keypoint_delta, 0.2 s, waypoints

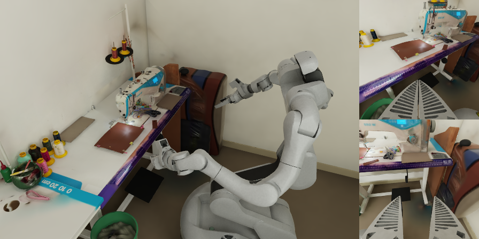R 259 963 1593, -66 65 38, 50 0 86, 78. L -132 964 1074, -43 56 71, 85 0 52, 0. Base. Camera 1057, 0 56 83, 100 0 0

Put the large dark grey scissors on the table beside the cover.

R500500500503500503498500496 L500500500 B510498507
